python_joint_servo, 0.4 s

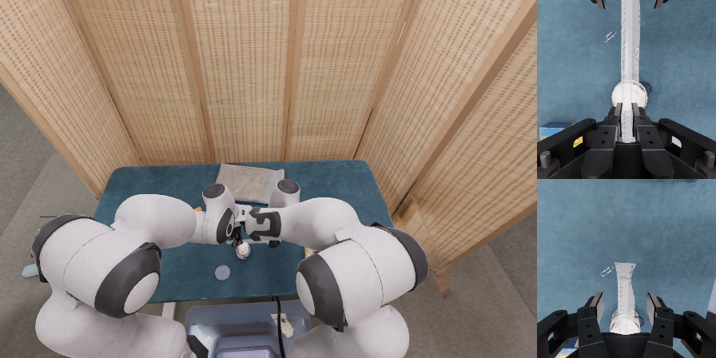R joints 19 -3 2 -151 15 149 48, 399 -79 120, -2 13 -99, -99 -10 1, 47. L joints -5 -2 -22 -152 -22 154 32, 389 45 115, 2 -18 -98, -99 -10 0, 10. Camera -113 -68 1098, 64 1 -77, 4 -100 2
right.servo_j([0.331, -0.046, 0.040, -2.629, 0.262, 2.598, 0.832])
right.gripper.move(0.047)
left.servo_j([-0.084, -0.042, -0.376, -2.661, -0.380, 2.687, 0.556])
left.gripper.move(0.010)

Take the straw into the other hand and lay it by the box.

right.servo_j([0.336, -0.019, 0.045, -2.633, 0.275, 2.632, 0.826])
right.gripper.move(0.043)
left.gripper.move(0.000)
